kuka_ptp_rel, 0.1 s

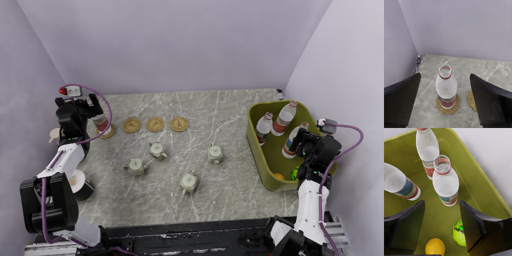R joints -34 56 38 -3 -13 -2, 301 -457 215, 89 -31 -34, -35 -94 -4, 59. L joints 9 93 61 29 0 1, 511 382 266, 99 14 -5, 14 -99 0, 84. Camera -124 -5 955, 57 -4 -82, -6 -100 0

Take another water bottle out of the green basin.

R: PTP_REL {A1 -0.09, A2 0.03, A3 -0.09, A4 0.09, A5 -0.13, A6 0.04}
R: GRIP(59.8)
L: GRIP(84.9)
